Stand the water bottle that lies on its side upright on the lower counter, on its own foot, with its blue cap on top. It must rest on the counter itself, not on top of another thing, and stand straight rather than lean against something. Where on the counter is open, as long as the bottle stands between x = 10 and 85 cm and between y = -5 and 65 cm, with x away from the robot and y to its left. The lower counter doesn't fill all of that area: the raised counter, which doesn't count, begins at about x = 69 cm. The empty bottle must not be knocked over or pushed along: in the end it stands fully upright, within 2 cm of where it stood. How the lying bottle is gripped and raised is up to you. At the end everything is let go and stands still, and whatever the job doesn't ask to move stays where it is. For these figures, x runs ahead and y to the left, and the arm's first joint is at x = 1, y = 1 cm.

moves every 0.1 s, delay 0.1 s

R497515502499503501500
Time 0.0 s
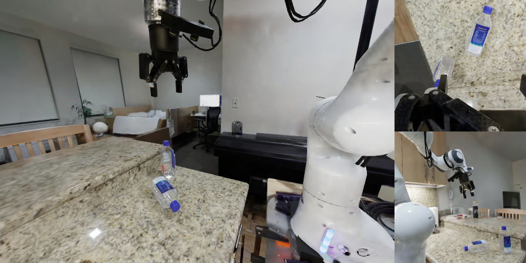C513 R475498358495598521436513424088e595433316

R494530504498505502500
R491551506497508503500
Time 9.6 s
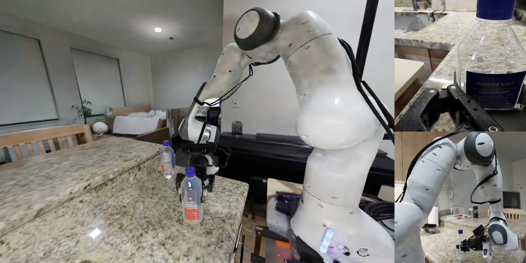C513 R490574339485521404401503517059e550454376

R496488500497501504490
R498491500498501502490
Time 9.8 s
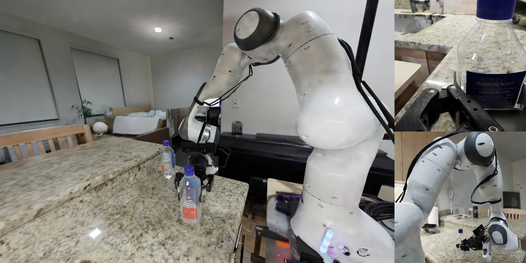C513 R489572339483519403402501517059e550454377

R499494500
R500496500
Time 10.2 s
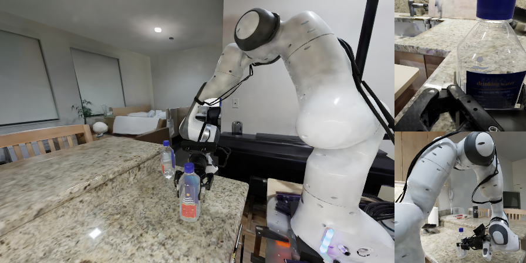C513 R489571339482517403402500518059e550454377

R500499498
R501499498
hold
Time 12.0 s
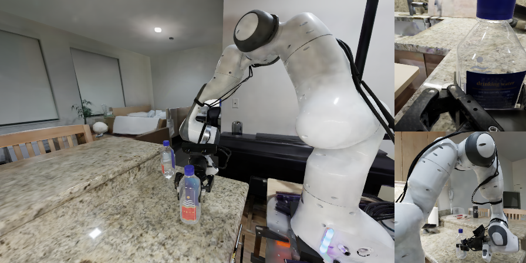C513 R489573339482517403402501519059e550454378

R499519501
R499520502
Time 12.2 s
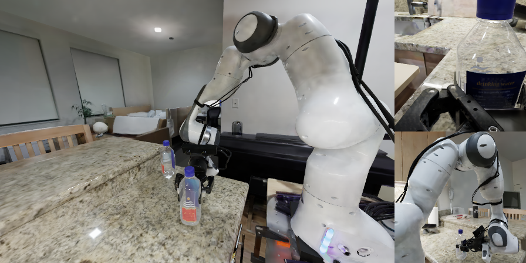C513 R489573338482517403402501519059e550455378

R499521502
R499521502
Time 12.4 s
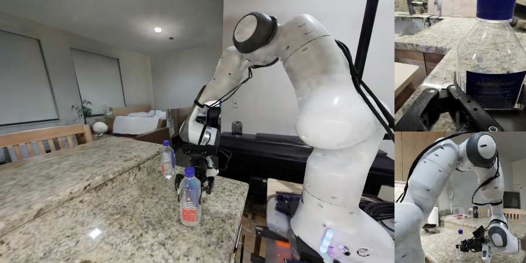C513 R489574338482517403402501519059e550455378

R499524502
R499527502
R499527502
R500500500500500500490
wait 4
R500501500500500500529
R500501500500500500529
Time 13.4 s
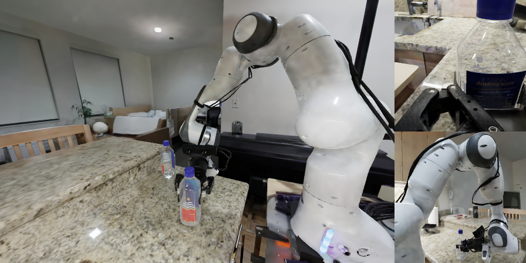C513 R489574338482517403402501519058e550455378

R500501500500500500529
R501503501501500500522
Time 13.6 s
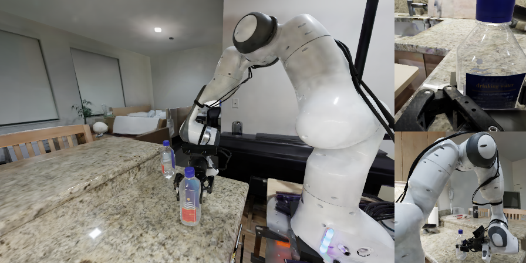C513 R489573338481516403402500519070e550455378

R503501512501500499513
R506498523
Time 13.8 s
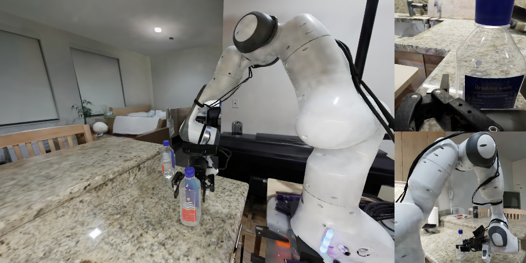C513 R489573338481516403402500519086e550455378

R509484541
R512471556
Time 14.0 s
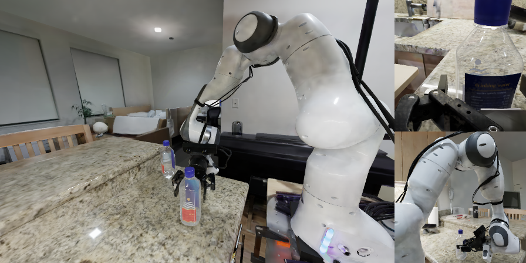C513 R489572341481516403402500520088e551454378

R512454558
R511442554
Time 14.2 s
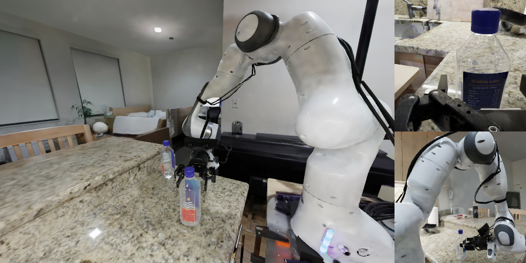C513 R491567348480515403402499520088e553453378

R509457535502498497500
R507476518502497497500
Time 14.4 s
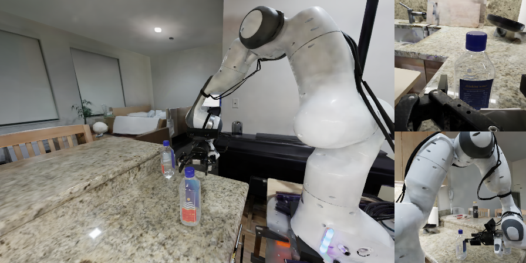C513 R492558356479515403402498521088e556450376

R505495506502497497500
R505506501501497496500
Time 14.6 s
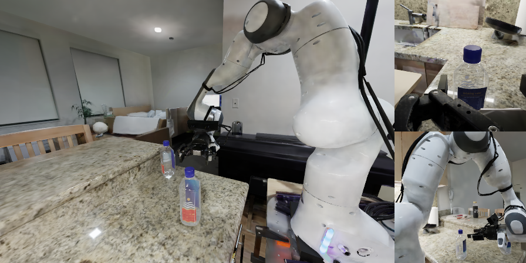C513 R492552359479516404402498521088e558448374

R505510500500497496500
R505510500500497496500
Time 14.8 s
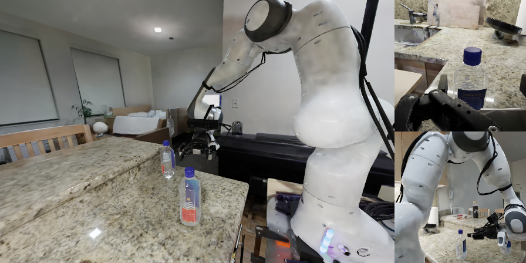C513 R492552359479517404402498521088e558447373

R502509501500498497500
R500507502
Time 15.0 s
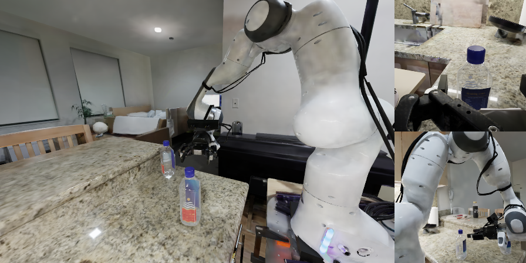C513 R494553358481517403402500519088e558447373

R498505503
R497504504
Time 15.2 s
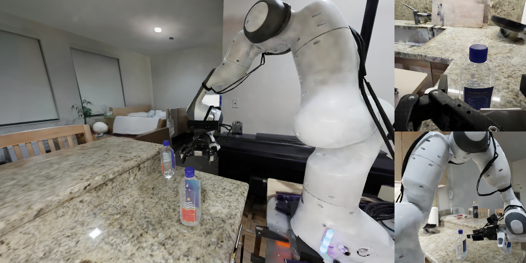C513 R494553358482517403402501519088e558448374

R497503504
R498502503
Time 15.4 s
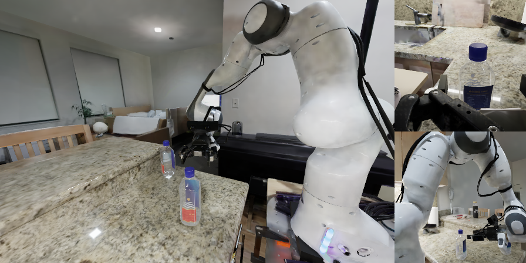C513 R494554359482516403402501518088e558448375

R499501501
hold
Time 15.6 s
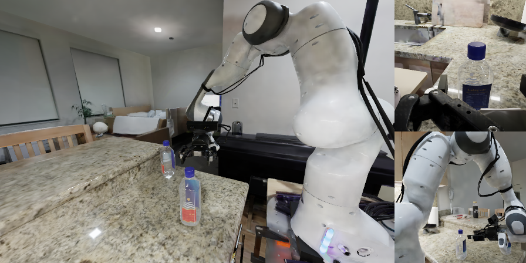C513 R493554359482517403402501518088e558449375

hold
hold
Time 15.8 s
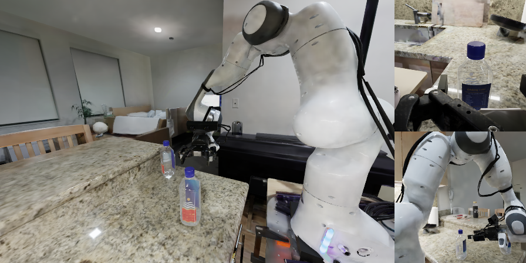C513 R493554359482517403402501518088e558449375

hold
hold
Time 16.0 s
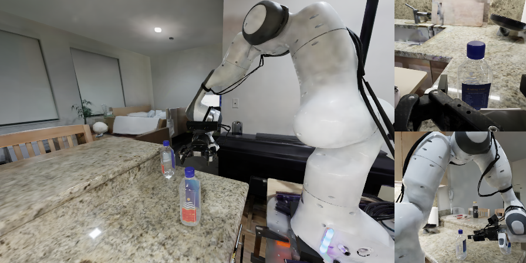C513 R493554359482517403402501518088e558449375

hold
hold
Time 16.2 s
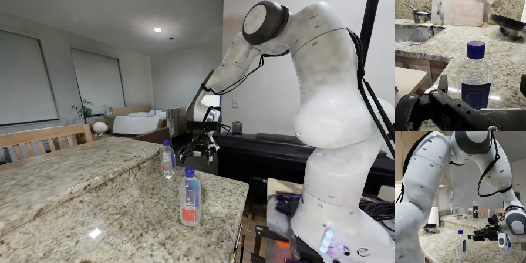C513 R493554359482517403402501518088e558449375

hold
hold
